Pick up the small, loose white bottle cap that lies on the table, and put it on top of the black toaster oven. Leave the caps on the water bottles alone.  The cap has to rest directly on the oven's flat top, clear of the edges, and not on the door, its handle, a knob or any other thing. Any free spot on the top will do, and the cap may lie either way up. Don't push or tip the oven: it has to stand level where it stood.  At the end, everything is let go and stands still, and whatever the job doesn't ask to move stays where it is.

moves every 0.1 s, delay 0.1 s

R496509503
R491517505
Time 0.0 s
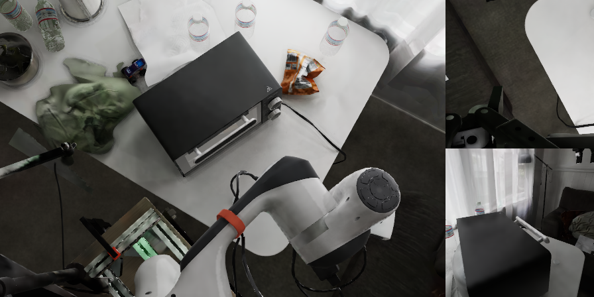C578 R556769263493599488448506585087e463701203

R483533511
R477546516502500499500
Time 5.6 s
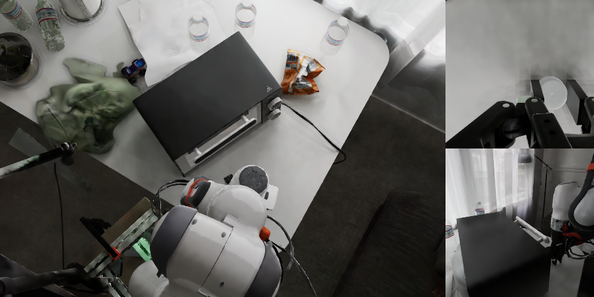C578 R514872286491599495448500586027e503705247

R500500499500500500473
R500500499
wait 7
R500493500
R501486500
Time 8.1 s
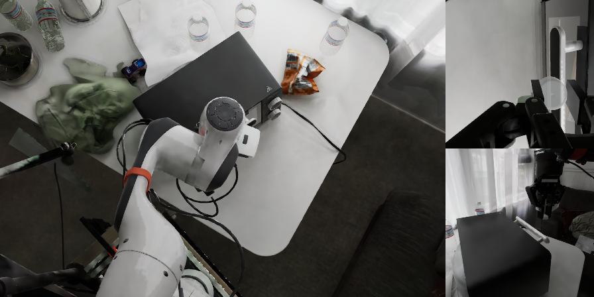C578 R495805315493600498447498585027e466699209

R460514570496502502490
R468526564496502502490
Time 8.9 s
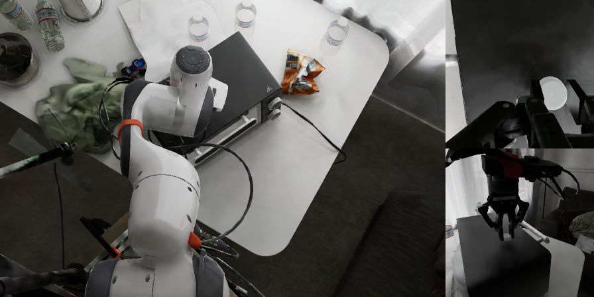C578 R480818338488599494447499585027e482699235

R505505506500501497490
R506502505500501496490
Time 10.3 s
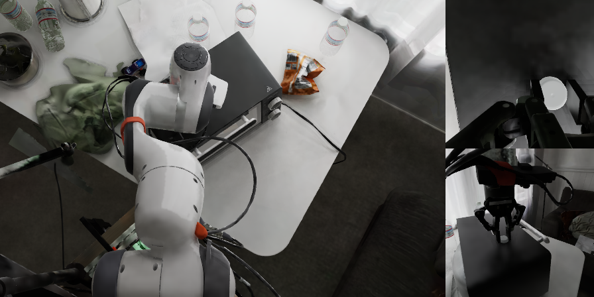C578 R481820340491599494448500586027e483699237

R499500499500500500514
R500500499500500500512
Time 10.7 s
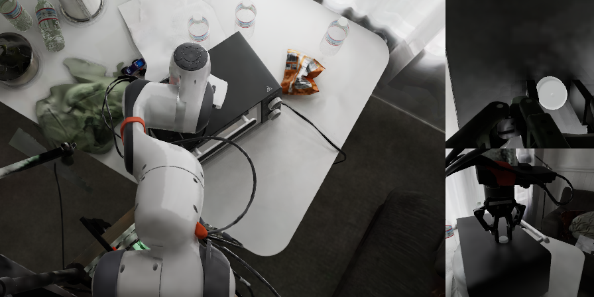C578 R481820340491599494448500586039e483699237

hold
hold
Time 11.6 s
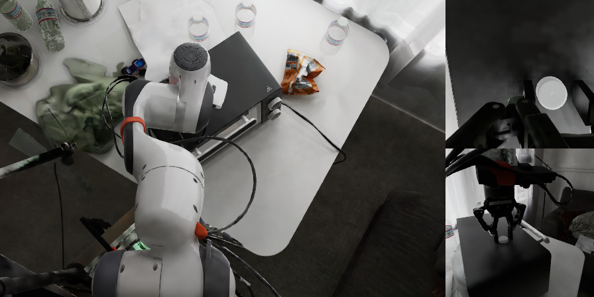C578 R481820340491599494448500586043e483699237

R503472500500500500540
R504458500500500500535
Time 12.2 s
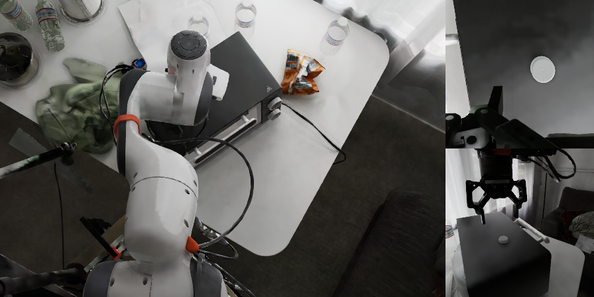C578 R483804342493600495450501586087e479698232

R500475496499498503500
R499487496499498503500
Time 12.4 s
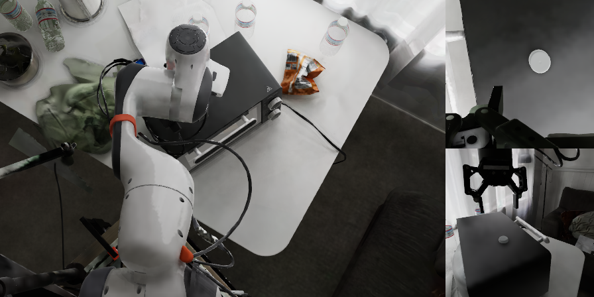C578 R483799342494600496450501587087e478698230

R498494496499498504500
R498496496499498504500
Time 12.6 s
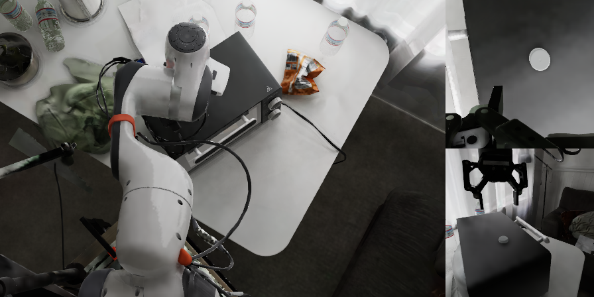C578 R483799342494600495450501587087e478698230

R498496497499498504500
R498496497499498504500
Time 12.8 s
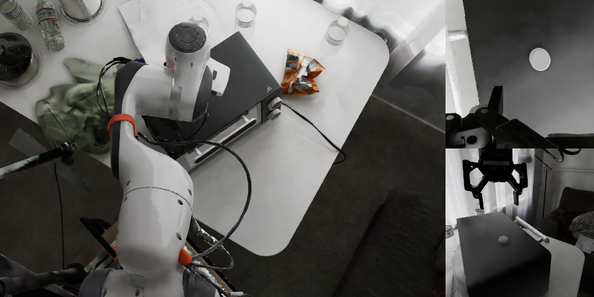C578 R483799342493600495450501587087e478698230

R498496498499498503500
R499496499
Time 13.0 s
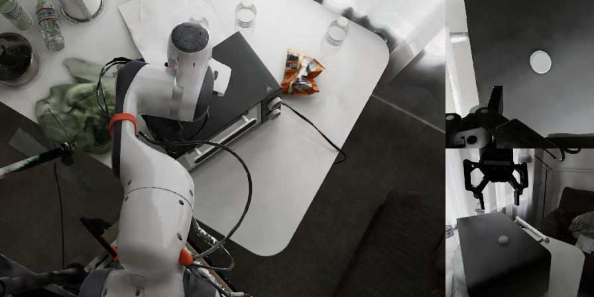C578 R483798341491599494449500586087e478698230

R499497500
hold
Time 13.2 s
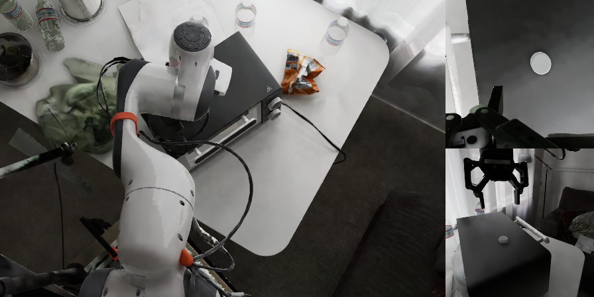C578 R483798341490599494448500586087e478698230

hold
hold
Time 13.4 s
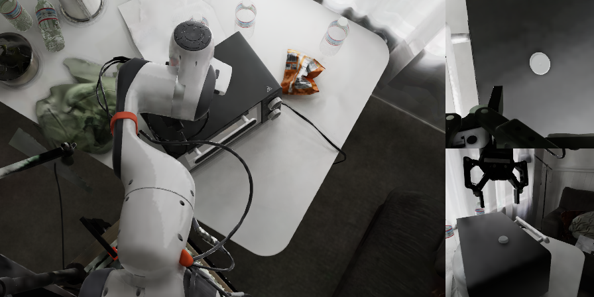C578 R483797341490599494448500586087e478698230

hold
hold
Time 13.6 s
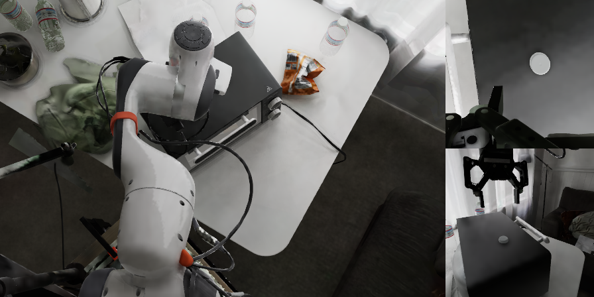C578 R483797341490599494448500586087e478698230

hold
hold
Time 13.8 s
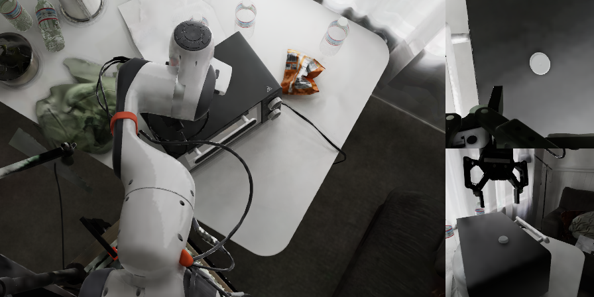C578 R483797341490599494448500586087e478698230

hold
hold
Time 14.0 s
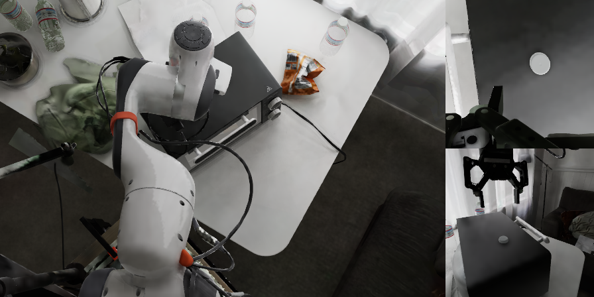C578 R483797341490599494448500586087e478698230

hold
hold
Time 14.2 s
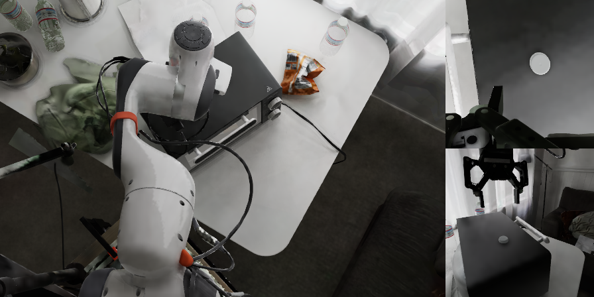C578 R483797341490599494448500586087e478698230

hold
hold
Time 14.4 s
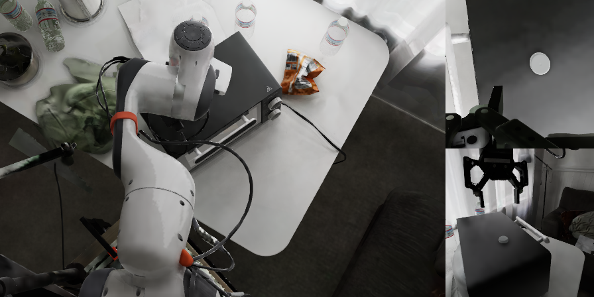C578 R483797341490599494448500586087e478698230

done
